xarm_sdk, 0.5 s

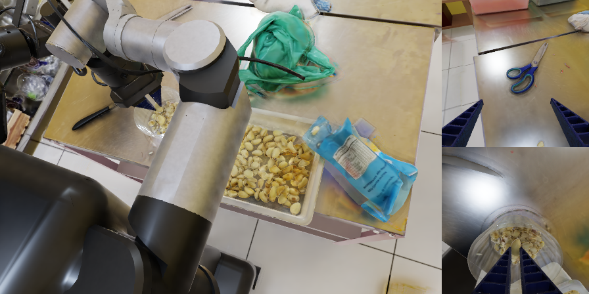R 316 50 69, 1 -1 -100, 82 -57 1, 14. L 440 311 126, 79 -23 -57, -27 -96 3, 103. Camera 89 -343 743, 24 27 -93, 34 -92 -19
right.set_servo_cartesian([315.7, 50.4, 68.5, 179.5, 0.1, 55.3])
right.set_gripper_position(115)
left.set_servo_cartesian([440.1, 311.5, 126.4, 177.5, -55.5, -13.3])
left.set_gripper_position(850)

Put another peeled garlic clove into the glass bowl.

right.set_servo_cartesian([315.9, 50.8, 43.6, 179.7, -0.1, 55.2])
right.set_gripper_position(223)
